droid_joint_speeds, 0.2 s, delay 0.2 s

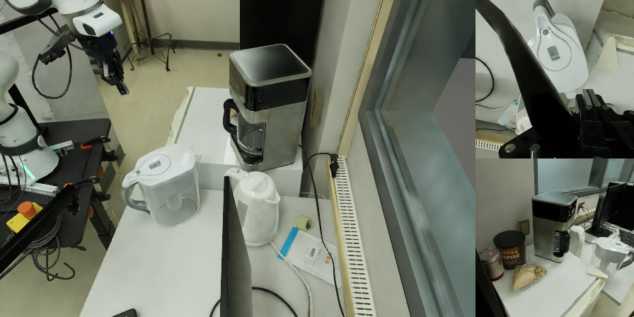R joints -4 -36 -10 -143 -6 118 -11, 400 -106 497, 18 -2 -98, -4 100 -2, 0. Camera 626 -846 967, 7 70 -71, 100 -10 0

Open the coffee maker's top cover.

[0.10, 0.09, 0.09, -0.17, 0.06, 0.73, 0.15, 1.00]
